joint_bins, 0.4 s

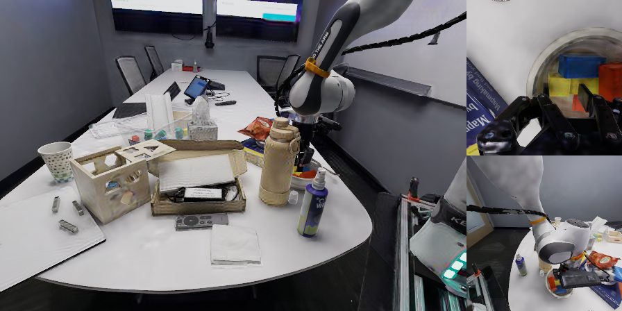R joints -12 15 -10 -147 10 161 -79, 407 -177 52, -2 1 -100, -75 67 2, 41. Camera 195 554 443, 50 -74 -45, -82 -57 5

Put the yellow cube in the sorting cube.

128 126 128 126 128 129 128 122
